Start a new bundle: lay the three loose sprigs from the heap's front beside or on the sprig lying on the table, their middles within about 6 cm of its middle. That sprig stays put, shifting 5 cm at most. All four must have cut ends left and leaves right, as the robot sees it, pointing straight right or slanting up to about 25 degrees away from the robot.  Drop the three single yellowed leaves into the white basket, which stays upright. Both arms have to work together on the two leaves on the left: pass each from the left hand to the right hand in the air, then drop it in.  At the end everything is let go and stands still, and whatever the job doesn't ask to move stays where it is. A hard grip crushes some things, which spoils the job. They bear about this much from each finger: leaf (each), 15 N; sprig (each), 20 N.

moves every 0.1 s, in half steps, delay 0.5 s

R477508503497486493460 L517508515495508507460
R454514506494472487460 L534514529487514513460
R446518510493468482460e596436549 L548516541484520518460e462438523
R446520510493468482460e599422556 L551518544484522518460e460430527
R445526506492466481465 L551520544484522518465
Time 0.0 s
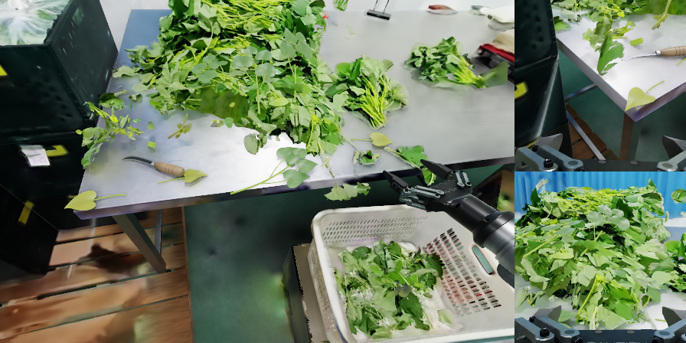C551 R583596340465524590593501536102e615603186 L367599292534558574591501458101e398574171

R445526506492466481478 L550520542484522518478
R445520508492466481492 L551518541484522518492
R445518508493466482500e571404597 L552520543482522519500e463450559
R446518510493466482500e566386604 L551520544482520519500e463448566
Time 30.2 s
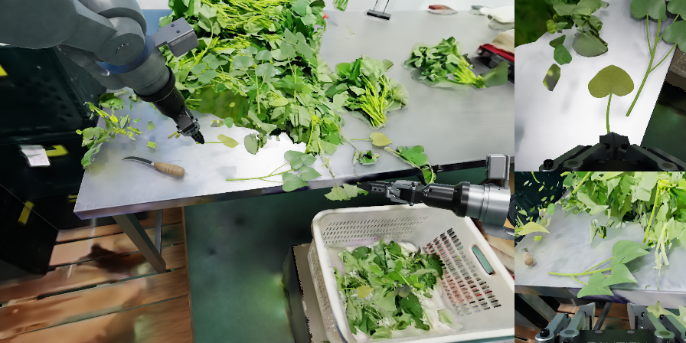C551 R568618340425545548566551555035e652551224 L478602353530592526556505417001e429480267

R439464513499502511500 L525480503505492491500
R438462512500500513500 L525480505505492491500
R439464513500502513500 L525480505505492491500
R439466513499502511500 L523480507505492491500
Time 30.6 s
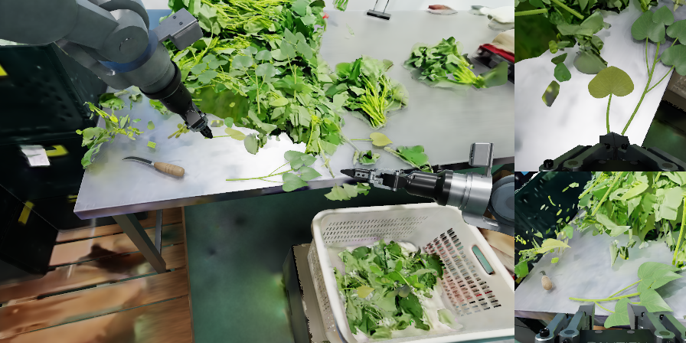C551 R556610344422538549561558554035e653548231 L483598354533589531560505420001e430478265

R439466511499500511500 L522480505505492491500
R440464512499500511500 L522480505507492492500
R440464512499502511500 L525478505507494492500
R438464512500502513500 L525480505505494491500
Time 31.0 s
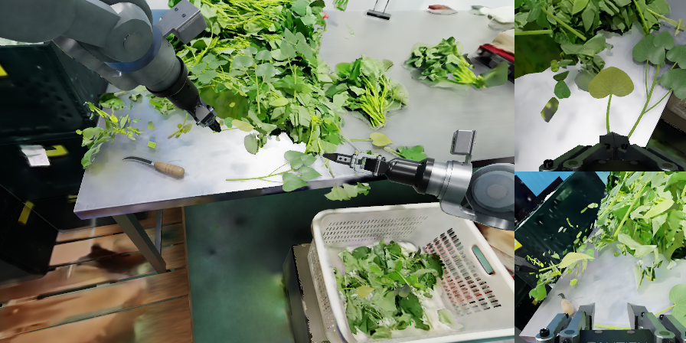C551 R544601348420530551557563552035e652544240 L487594355536586536565504424001e429477263

R438464512500502513500 L521480506505492491500
R443468512499502511500 L519482505504492492500
R463480505 L515488503502496496500
R470484504501500504500 L510492502503498497500
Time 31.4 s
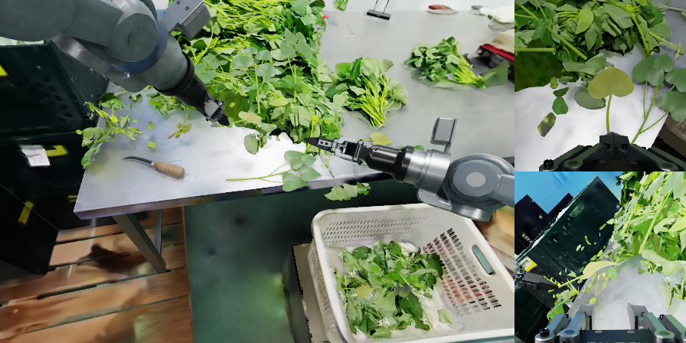C551 R531594352418523553552569550035e650540250 L492590356539582541570503428001e428477261

R469482507499500506500 L508492504503496497500
R468482505499500506500 L508492504
R477484506 L507492502502498496500
R484492500500500503500 L504494502
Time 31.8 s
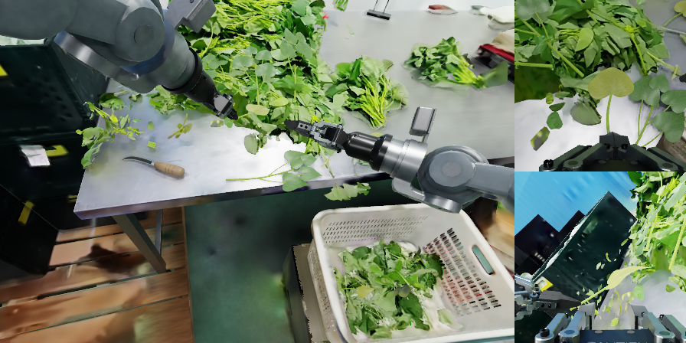C551 R520587355418517554547573549035e647536260 L496587357541579546573501432001e428476260

R487492500 L503496503
R487492500500500503500 L504496505
R487490503 L504494505
R488494502500500503500 L501496504502498499500
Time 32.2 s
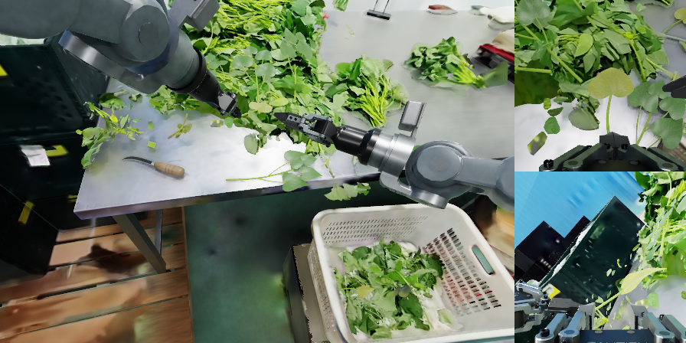C551 R515583357417514555545575549035e645535265 L498586358542578547574501433001e428476260

R488492502 L501496504
R488492502500500503500 L503496503502498499500
R491492502 L504496502
R496498501 L503496500
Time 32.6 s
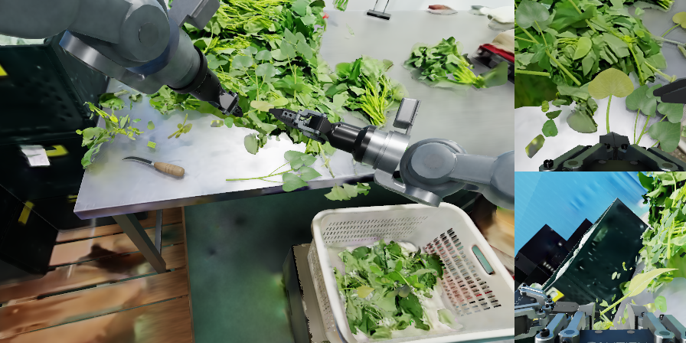C551 R512581357417512555544576549035e643534267 L499585358542577548574500433001e428476259

L501498502
hold
hold
hold
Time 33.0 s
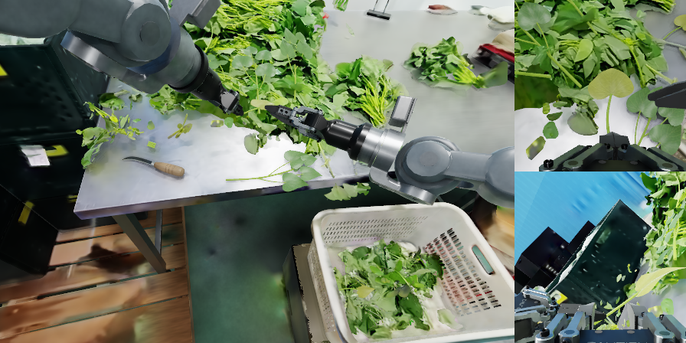C551 R510580358417511555542577548035e642534269 L499584358542577549575501434001e428476259

R494504505489500512500
R489510509478500520500
R488518510475500523500
R486516511475500523500
R486516511474498521500
R486514511475498523500
R487512513475500523500
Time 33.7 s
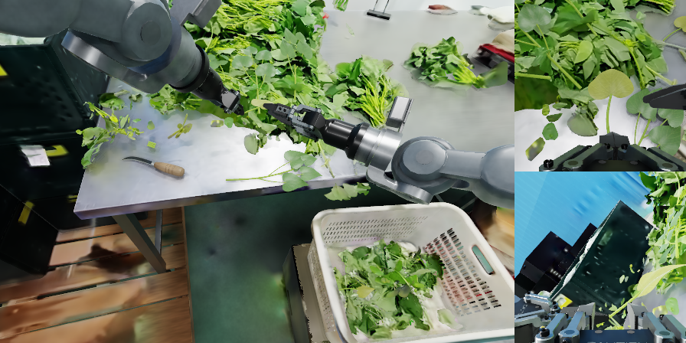C551 R509580358417509555538582544035e642535271 L499584358542576549575501434001e428476259

R483514511472500523500e494540515
R480508514478500520500e494546512
R479510515483500517500
R476506514492500509500
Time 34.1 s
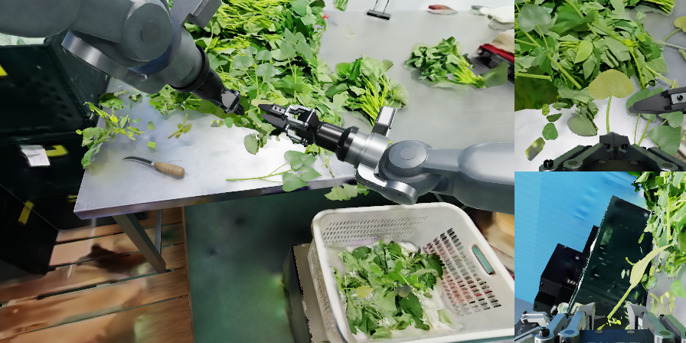C551 R506583361415505553522594527035e639538276 L500584358542576549575501434001e428476259

R476502514
R486498509500500500471e497524505
R495498504500500500471e503522495
R503500500500500500480
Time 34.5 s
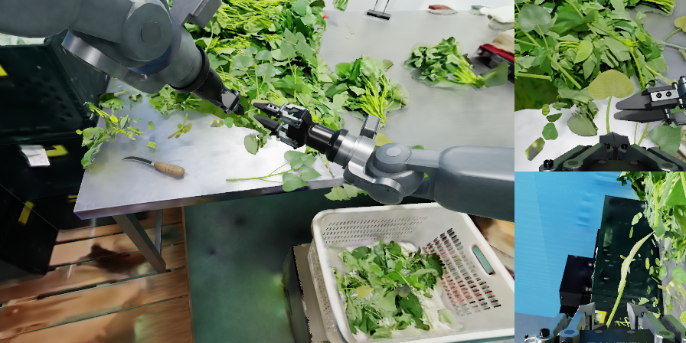C551 R502584363415501553507599509035e637544280 L500584358542576549575501434001e428476259

hold
hold
hold
hold
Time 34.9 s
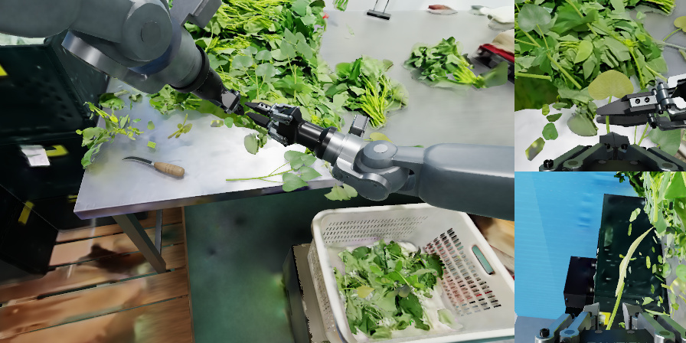C551 R498585365415500553505600507017e635547283 L500584358542576549575501434001e428476259

hold
L500500500502500499524
L500500500500500500524
L499502498499500498517
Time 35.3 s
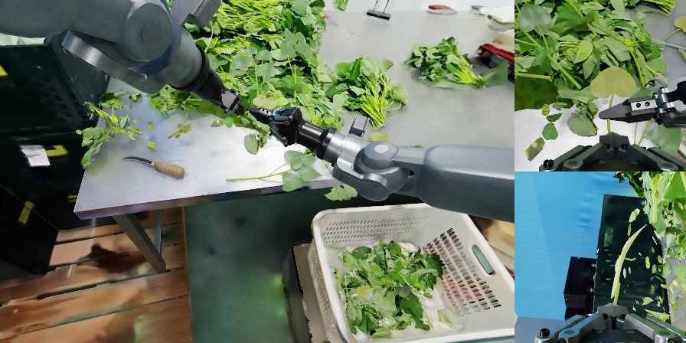C551 R498585365415500553505600507001e635548283 L500584358542576549575501434001e428476259

L500500500500500500505
hold
hold
hold
R500500500500500500505 L491484495499490498500
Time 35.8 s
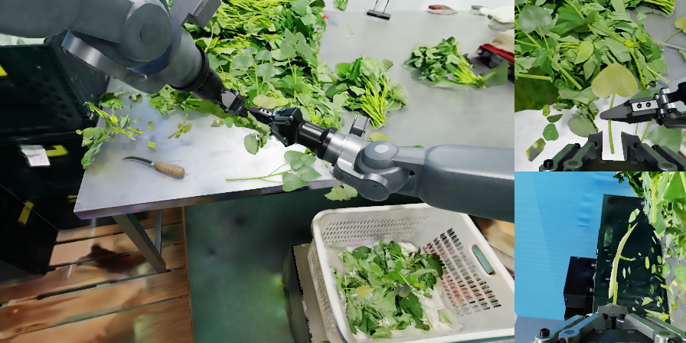C551 R498585365415501552505600507001e635548283 L500584358542576549575501434022e428476259

L480466491497478500500
R520502489 L480474511497470500500
R541502477e532512454 L489492534496466501500
R556510470502498496500e539508440 L495504545496464501500
R557516469502496490500 L499504550498464501500e511518545
R558522473504496486500 L501510548496466501500e498530555
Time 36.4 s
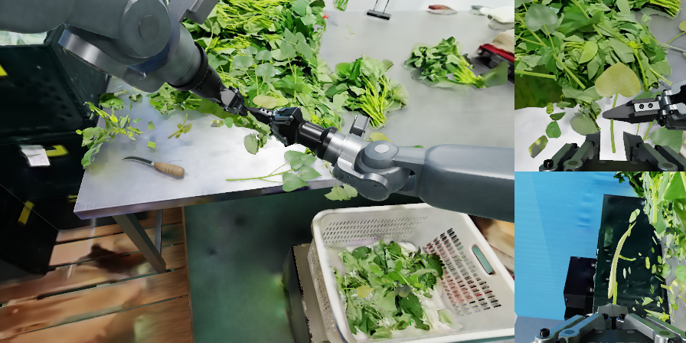C551 R498585365415501552505600507001e636548282 L498582358540576551579500439025e428475258

R560522475507496484500 L506510546496466498500
R559528478506496482500 L505508550497464500500
R559530481506496482500 L509510546496464495500e418650612
R557532482507494484500 L511508548496464495500
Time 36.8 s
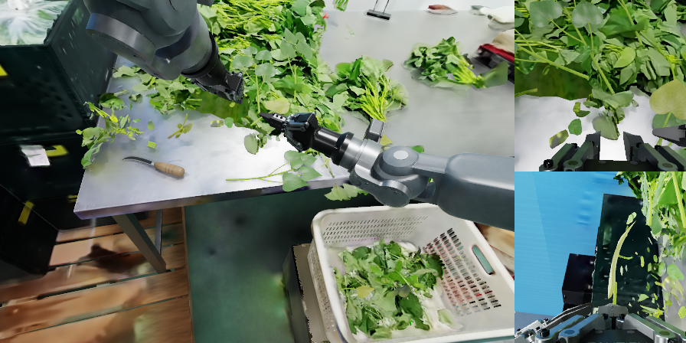C551 R507586361414502551508599509001e641549274 L495580364525578557592499461025e433474260

R559534483506496485500 L512508550496464495500
R561534487506496485500 L512510550497462497500e526592574
R559532483507496484500 L507512551497462497500
R560532488507496484500 L508512548496464498500
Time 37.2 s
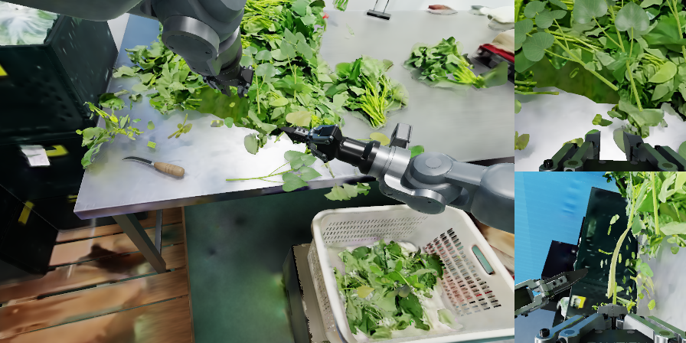C551 R519591355413510548519597514001e646547262 L494584374507580559599500487025e427489276

R557532485507494484500 L502510550496462498500e562554548
R560534488506496482500 L503514549496462498500e568554546
R560534485507496484500 L502514550496460498500
R559532483507496484500 L501514548497462500500
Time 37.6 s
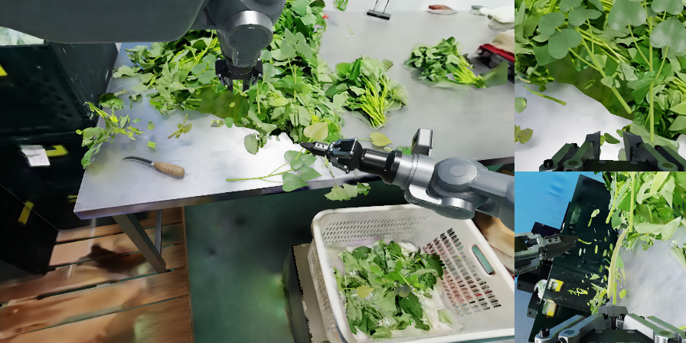C551 R531599351413519545531593520001e649546253 L496587383492582557599499515025e426511293

R560534485505496483500 L499512547497464500500e582550529
R557532485506496485500 L495508529499478498500e545542518
R558532486507496484500 L498506510499492496500
R559534483507494484500 L497496503
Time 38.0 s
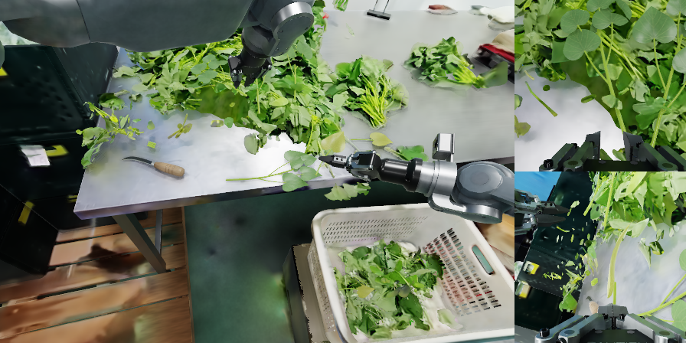C551 R543606348414528543542587527001e651546246 L497590392478583550591500541025e440521303

R559532483507494484500
R560534485506496485500
R559534483506496485500
R560536482506496482500
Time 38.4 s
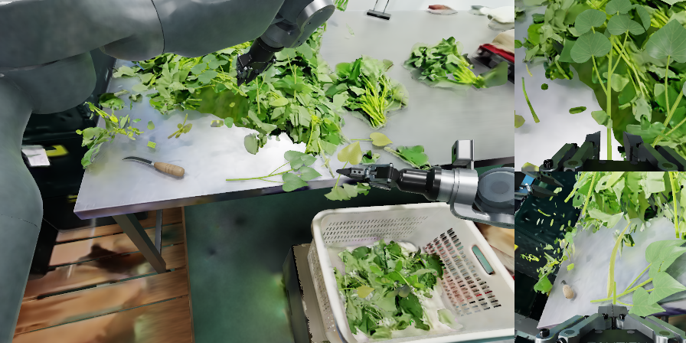C551 R553612345416535541550580533001e652546240 L497592399469584544582501557025e453528307

R559536481506496482500
R557534482506494485500
R557532485506494485500
R559534483507496484500
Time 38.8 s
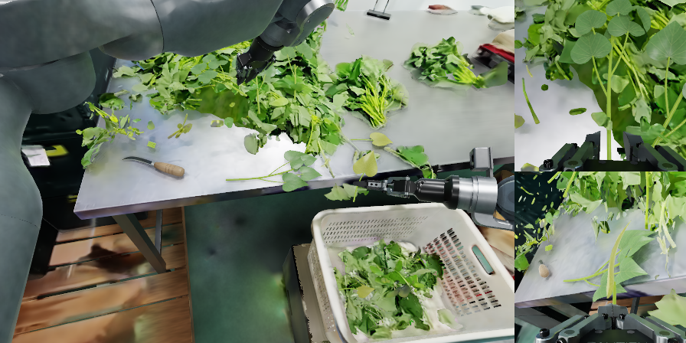C551 R567620341420544540559570540001e653546234 L497592399469584544582500557025e452528307

R557534482507496484500
R559534481506496485500
R557534482507496484500
R559536481506494482500
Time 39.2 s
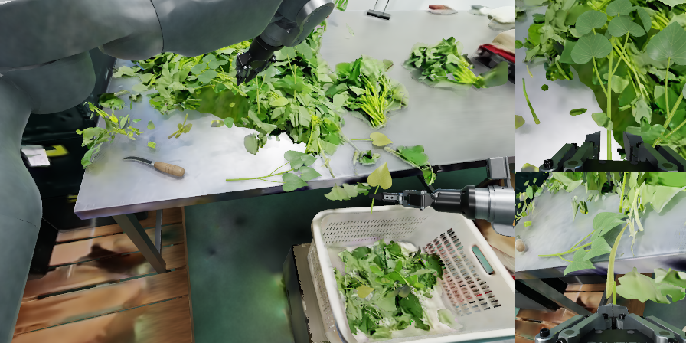C551 R579628337424552539565560546001e653546229 L497592399469584544582500557025e452528307

R556536480505494483500
R559534483506496485500
R559534481507496484500
R559538478506494482500
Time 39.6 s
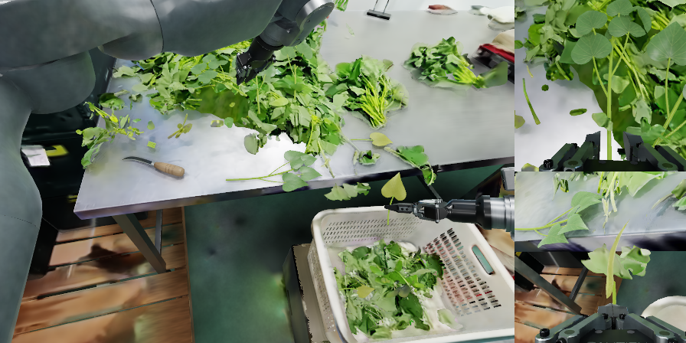C551 R592635334430559539570548552001e653545225 L497592399469584544582500557025e452528307

R556536478505494483500
R533522486502498493500e498508488
R530520486502498493500e498508488
R532520489505496491500
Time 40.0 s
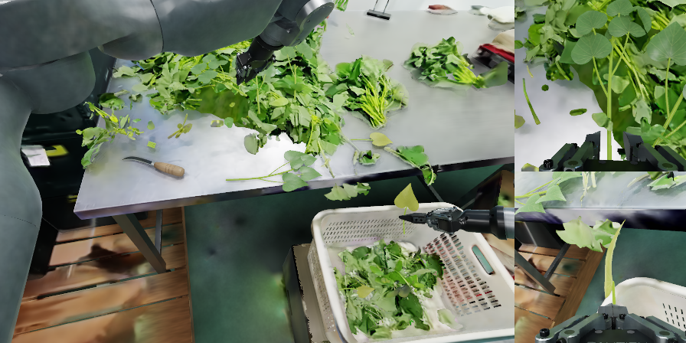C551 R604642330436566540574536557001e652545223 L497592399469584544582500557025e452528307

R534520488505496491500
R520516489
R517512492499500496500
R518512491501498494500
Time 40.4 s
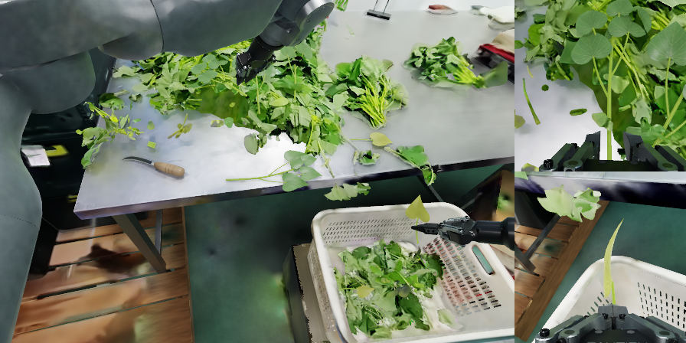C551 R614648327442571541575527561001e652545220 L497592399469584544582500557025e452528307

R519512492501498494500
R515512493502500496500
R512510493
R511510491500498497500
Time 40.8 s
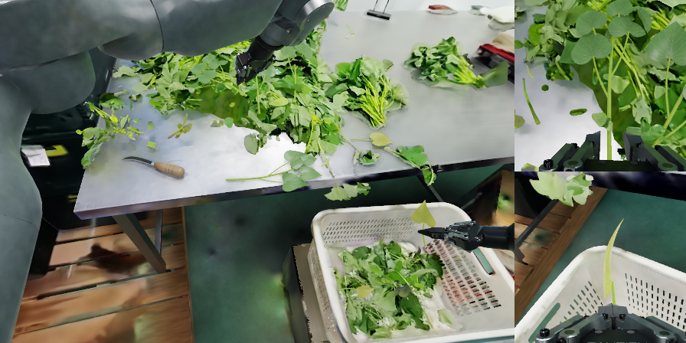C551 R619651326445572542575521563001e652546219 L497592399469584544582500557025e452528307

R509510492
R508508494500498497500
R507508492
R503506495
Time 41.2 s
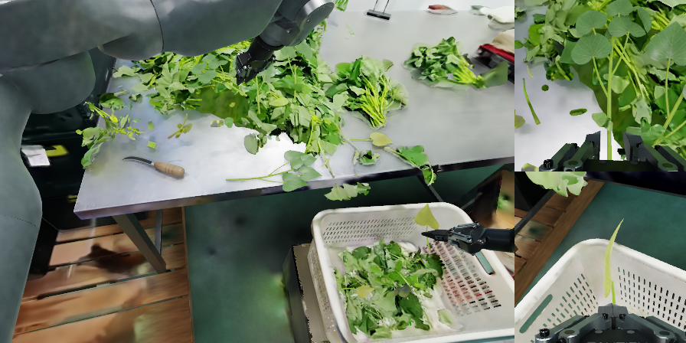C551 R623652325447574542575517564001e652546219 L497592399469584544582500557025e452528307

R503504495
R502504496
R499504496
R499504496
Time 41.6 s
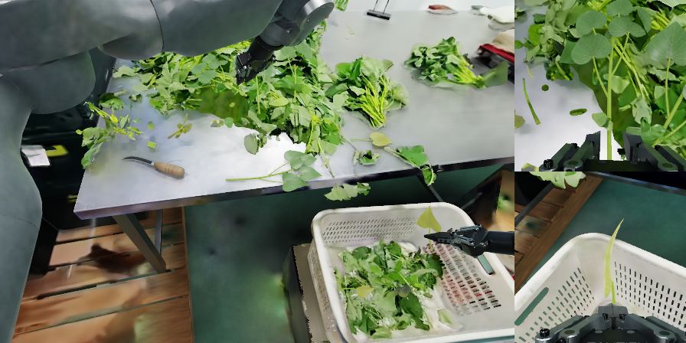C551 R625654324448574542575515565001e652545219 L497592399469584544582500557025e452528307

R497502497
hold
hold
R513510494500500497500
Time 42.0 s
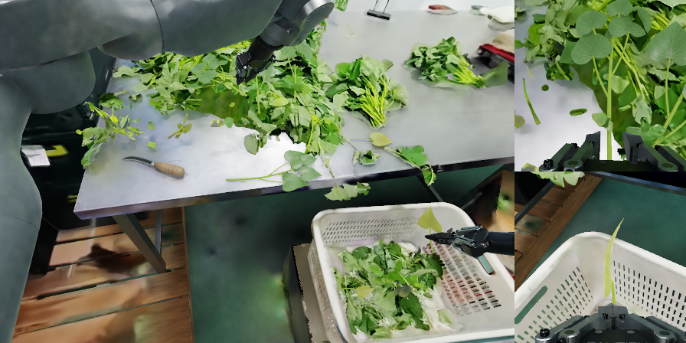C551 R625654324449575542575515565001e652545219 L497592399469584544582500557025e452528307

R527516491502498496500
R531518490
R525516493502500496500
R516510495
R513508494
R515506496
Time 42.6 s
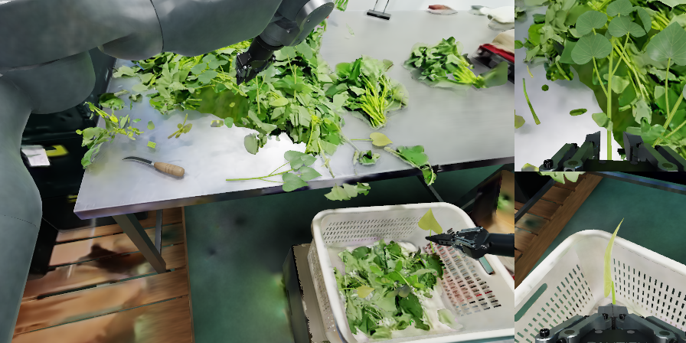C551 R626655323449575542574514565001e652545219 L497592399469584544582500557025e452528307

R515508496
R512506498
R510506497
R510506497
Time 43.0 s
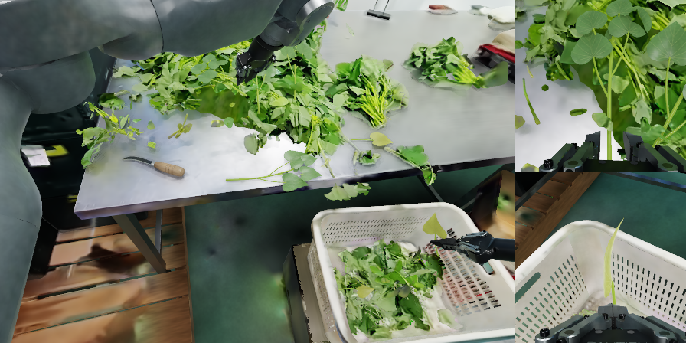C551 R631658322450575543574512566001e652545219 L497592399469584544582500557025e452528307

R507506497
R504504499
hold
hold
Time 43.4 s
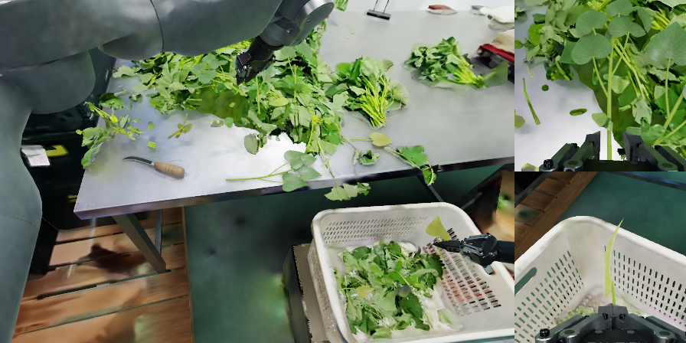C551 R634659321450575543574511566001e652545220 L497592399469584544582500557025e452528307

hold
hold
R500500500500500500534 L499506498
R500500500500500500534 L499510498
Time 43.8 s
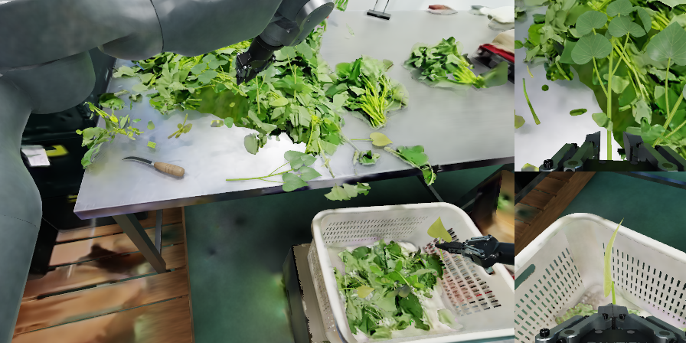C551 R635660321451576543575511566001e652545221 L497592399469584544582500557025e452528307

R500500500500500500524 L500512500
R500500500500500500507 L502514499
L500516500
L500514500
L500514500
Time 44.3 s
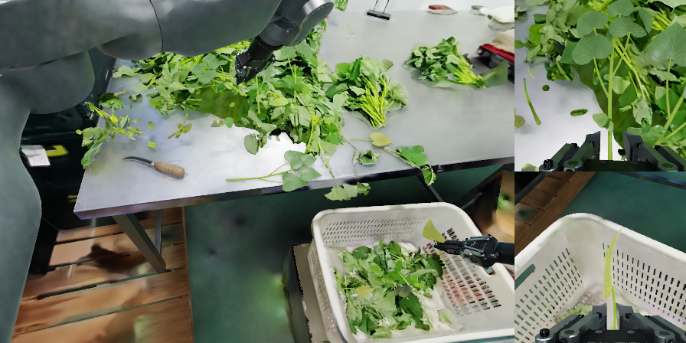C551 R635660321451575543574511566011e652545221 L497592399469584544582500558025e452528307

L501514502e503520503
L500516500498500501500e501522504
L500514500
L498510504
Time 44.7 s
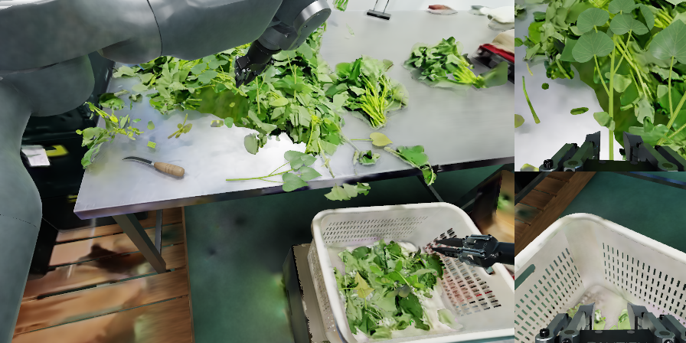C551 R635660321451575543574511566035e652545221 L496594399469584544582500558025e452529307

L503512503
L503514503
L501512504
L501512504e501522504
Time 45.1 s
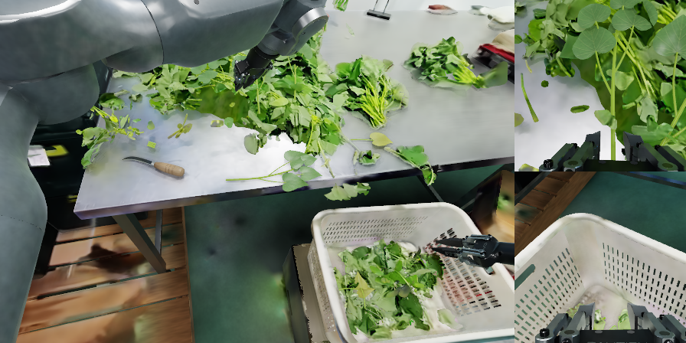C551 R635660321451575543574511566035e652545221 L496596399469584543581501558025e451532308

L501512504e501524504
L501516502
L500500500
hold
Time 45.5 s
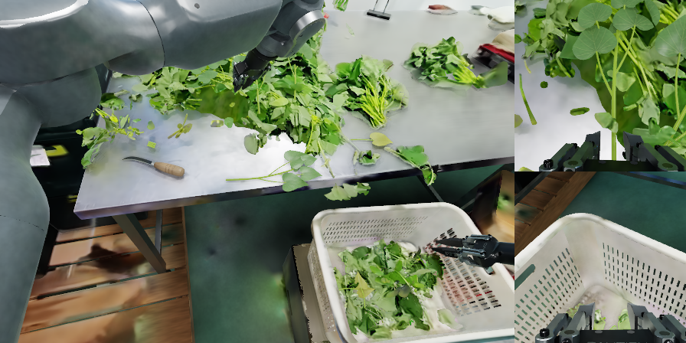C551 R635660321451575543574511566035e652545221 L495598400469585543581500558025e452533308

hold
hold
hold
L500502500500500500488
